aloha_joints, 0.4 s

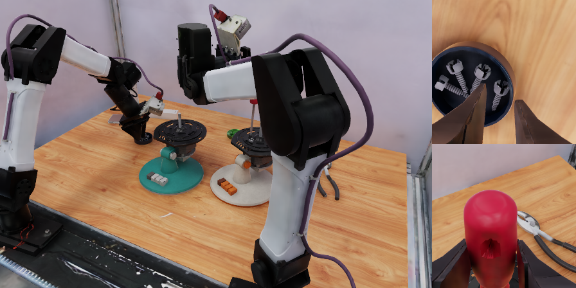R joints 48 89 66 21 84 1, 364 -152 317, 81 -58 -1, -58 -81 0, 28. L joints -4 118 85 -38 23 72, 444 242 38, 25 -40 -88, -96 -22 -17, 19. Camera -369 -308 585, 81 28 -52, 33 -94 1
[-0.066, 2.065, 1.475, -0.670, 0.395, 1.261, 0.21, 0.840, 1.548, 1.157, 0.373, 1.463, 0.018, 0.32]

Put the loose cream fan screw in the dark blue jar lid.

[-0.075, 2.028, 1.558, -0.765, 0.384, 1.259, 0.22, 0.840, 1.548, 1.157, 0.373, 1.463, 0.018, 0.00]
